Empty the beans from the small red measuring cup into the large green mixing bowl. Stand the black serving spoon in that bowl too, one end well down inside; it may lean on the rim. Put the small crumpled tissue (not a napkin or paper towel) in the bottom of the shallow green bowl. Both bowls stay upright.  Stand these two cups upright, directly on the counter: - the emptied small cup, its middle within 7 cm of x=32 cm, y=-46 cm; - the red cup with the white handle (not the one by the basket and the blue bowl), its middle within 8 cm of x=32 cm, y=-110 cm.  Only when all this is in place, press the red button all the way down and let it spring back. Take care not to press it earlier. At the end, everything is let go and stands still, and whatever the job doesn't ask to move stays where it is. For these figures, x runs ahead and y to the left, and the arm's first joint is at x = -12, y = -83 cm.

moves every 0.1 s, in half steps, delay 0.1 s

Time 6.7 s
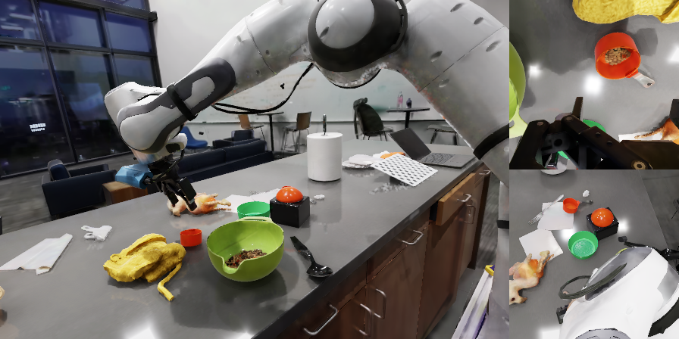C515 R451574422523594525424501565088e544484361

R498590499
R501584503
R503558503
R504544506
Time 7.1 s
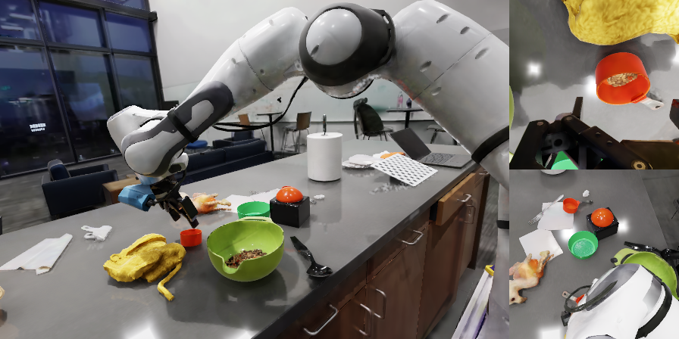C515 R451586421524594525424502565088e542488362

R504536506
R506534507
R507534505
R507530505
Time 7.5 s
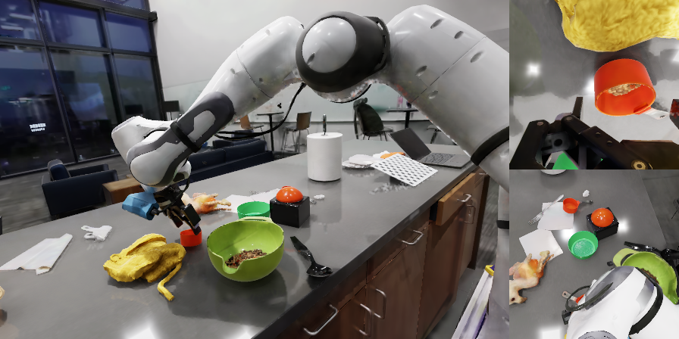C515 R452591423524594525424502565088e541490363

R506528502
R506526502
R506524502
R505524504
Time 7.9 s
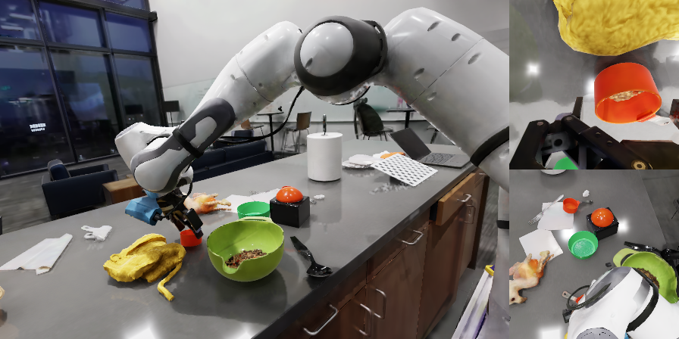C515 R452595424524594526424502565088e541491364

R504520501
R502514501
R503510499
R501508498
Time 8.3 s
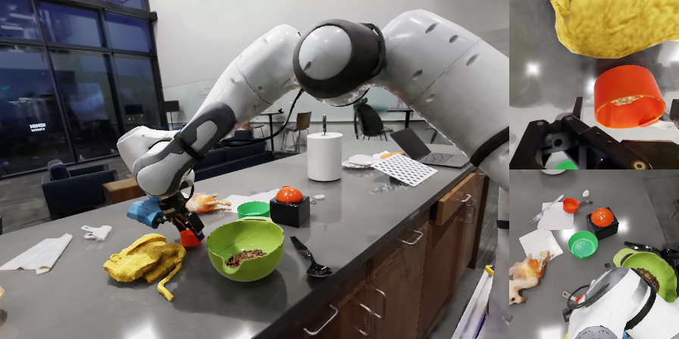C515 R453597424524593526424502565088e540492364

R501506498
R501506498
R504504500
R506502500
